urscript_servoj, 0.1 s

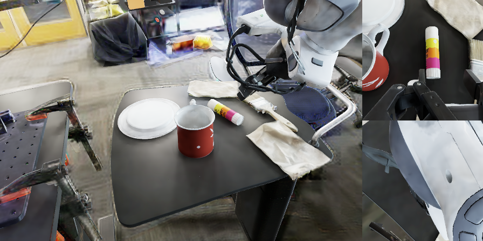R joints -27 56 23 -86 14 121 48, 630 19 115, -21 55 -81, 93 36 0, 55. Camera 346 -420 431, 18 77 -62, 95 -29 -8
servoj([-0.4775, 0.9840, 0.4007, -1.5065, 0.2389, 2.1096, 0.8451])
rq_move(96)

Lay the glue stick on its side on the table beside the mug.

servoj([-0.4942, 0.9594, 0.4133, -1.5450, 0.2442, 2.1091, 0.8442])
rq_move(97)
